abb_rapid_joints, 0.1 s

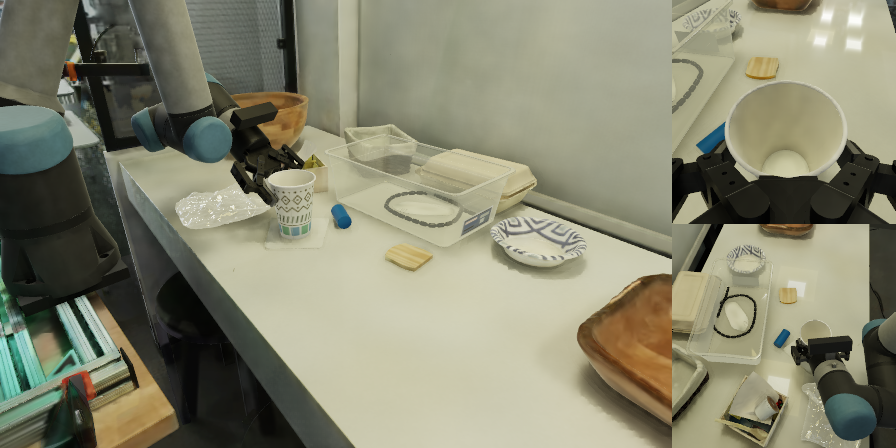R joints -180 -63 145 -185 -143 74, 377 -60 85, 14 -80 -59, -99 -17 0, 85. Camera -58 -685 406, 59 67 -46, 74 -67 -2
MoveAbsJ [-179.5,-62.7,145.2,-185.0,-143.0,74.5], vmax, fine, tool0;
g_MoveTo 84.8;

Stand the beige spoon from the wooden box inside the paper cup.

MoveAbsJ [-174.6,-69.8,144.0,-170.3,-143.7,82.4], vmax, fine, tool0;
g_MoveTo 85.0;
